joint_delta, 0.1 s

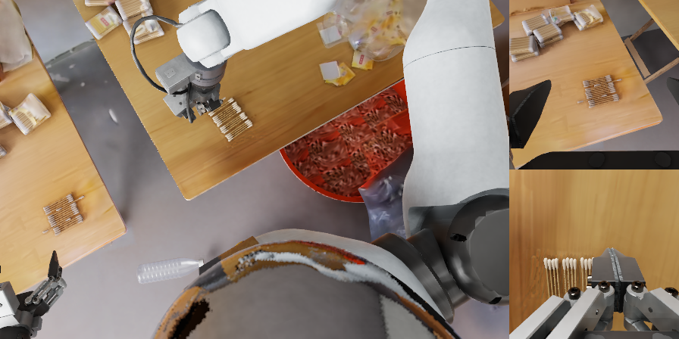R joints -142 -66 71 91 59 -26 -29, 439 -75 60, -2 18 -98, 99 10 0, 2. L joints 120 -70 -70 -137 -26 27 29, 302 329 202, 80 -22 -55, -27 -96 0, 98. Camera 93 -12 1006, 18 -10 -98, -50 -87 0

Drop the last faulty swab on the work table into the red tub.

R501500499502501500498498
